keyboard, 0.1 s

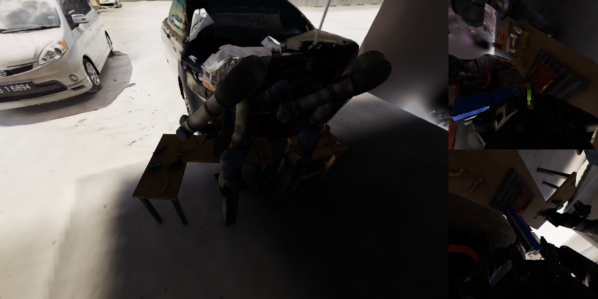R 140 636 985, -71 70 12, -59 -49 -63, 50. L -28 767 917, 71 61 35, -47 78 -41, 11. Camera 1448, 0 71 70, 100 0 0

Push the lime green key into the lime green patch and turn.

L> d7 f3 w2 i2 e3 l4 x11
